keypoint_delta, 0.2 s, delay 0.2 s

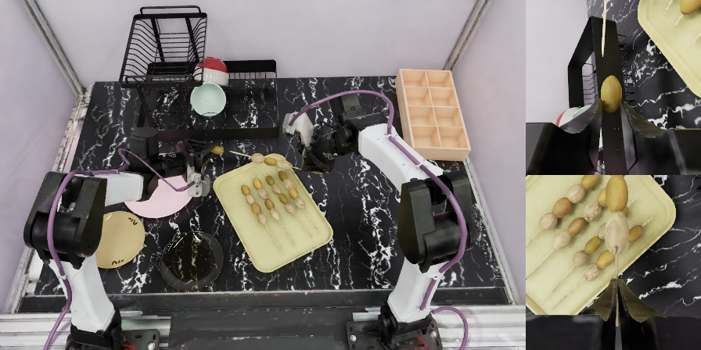R 93 826 537, -67 72 18, 26 -1 97, 2. L -143 842 598, 88 29 39, -10 89 -44, 19. Camera 956, -1 85 53, 100 1 0

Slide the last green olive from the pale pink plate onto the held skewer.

R500500500501500504499500496 L504494504509487491508494484
